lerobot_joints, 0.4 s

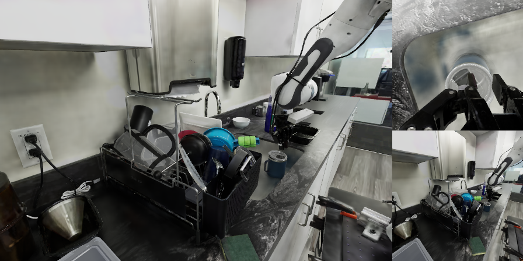R joints -54 26 12 -125 -25 144 0, 389 -366 180, -15 -7 -99, 37 92 -12, 27. Camera 246 559 570, 55 -76 -34, -81 -58 -1
{"j1.pos": -53.6, "j2.pos": 25.6, "j3.pos": 12.1, "j4.pos": -125.2, "j5.pos": -24.8, "j6.pos": 143.9, "j7.pos": -0.3, "grip.pos": 31}

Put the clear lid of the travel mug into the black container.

{"j1.pos": -42.7, "j2.pos": 25.9, "j3.pos": 2.3, "j4.pos": -123.7, "j5.pos": -6.4, "j6.pos": 148.3, "j7.pos": -6.6, "grip.pos": 30}
